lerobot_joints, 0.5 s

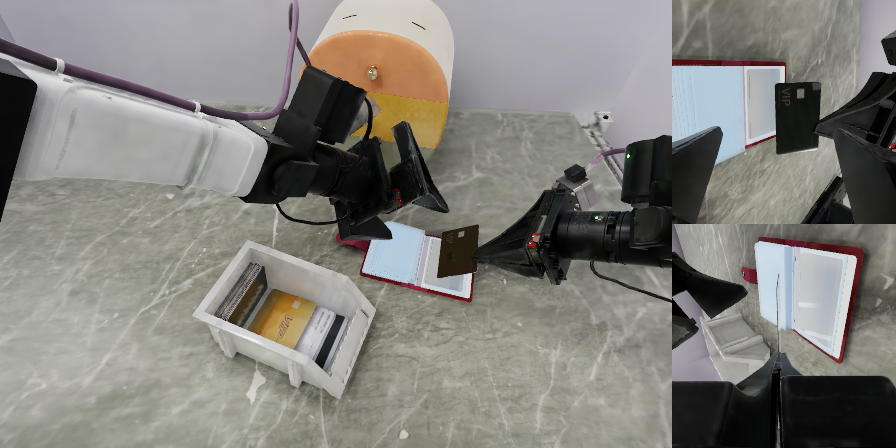R joints -9 92 40 -2 -48 32, 323 -220 74, 51 67 -55, -16 -55 -82, 0. L joints -41 123 84 3 19 -52, 368 -126 89, 36 -75 -55, -16 -64 76, 91. Camera -14 -20 501, 66 -1 -75, 1 -100 3
{"right_j1.pos": -9.4, "right_j2.pos": 92.5, "right_j3.pos": 39.8, "right_j4.pos": -2.1, "right_j5.pos": -47.7, "right_j6.pos": 31.9, "right_grip.pos": 0, "left_j1.pos": -41.4, "left_j2.pos": 122.9, "left_j3.pos": 83.6, "left_j4.pos": 3.3, "left_j5.pos": 19.1, "left_j6.pos": -51.5, "left_grip.pos": 99}

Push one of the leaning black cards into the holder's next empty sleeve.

{"right_j1.pos": -7.9, "right_j2.pos": 95.5, "right_j3.pos": 39.6, "right_j4.pos": 4.0, "right_j5.pos": -45.5, "right_j6.pos": 35.2, "right_grip.pos": 0, "left_j1.pos": -41.4, "left_j2.pos": 122.9, "left_j3.pos": 83.6, "left_j4.pos": 3.3, "left_j5.pos": 19.1, "left_j6.pos": -51.5, "left_grip.pos": 100}
